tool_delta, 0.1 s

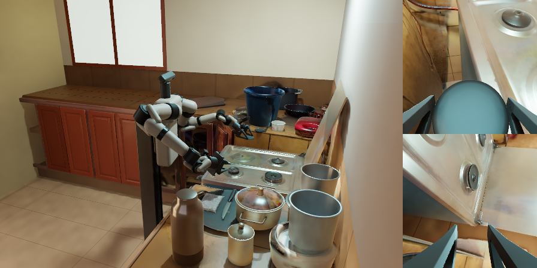R 126 657 1340, 74 42 53, 43 -90 10, 32. L 329 734 1956, 70 52 -49, -55 -3 -83, 74. Base. Camera 807, 0 34 94, 100 0 0

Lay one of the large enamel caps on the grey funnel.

R500500500500500500501 L509517513497500502459 B500500500
